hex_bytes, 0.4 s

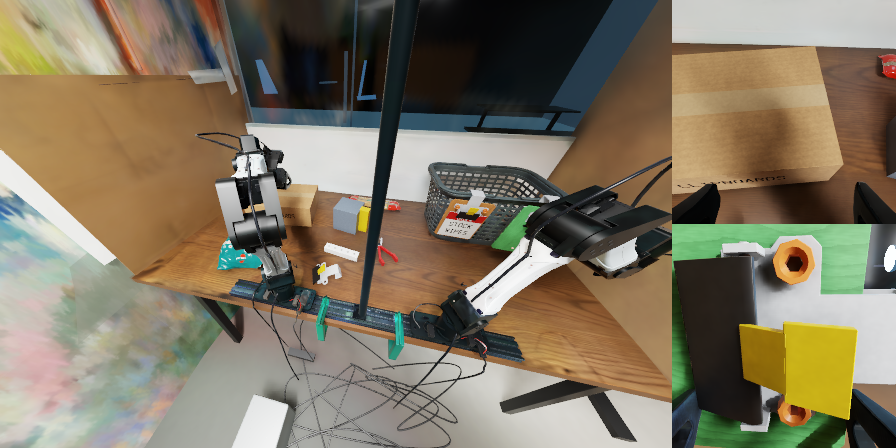R 702 376 472, 6 7 100, 7 -100 6, 75. L -217 344 691, 17 58 80, 98 0 -21, 69. Camera 621, 0 63 78, 100 0 0

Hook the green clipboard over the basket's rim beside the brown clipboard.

7E77EE8828078057F56988008008008008008005D9
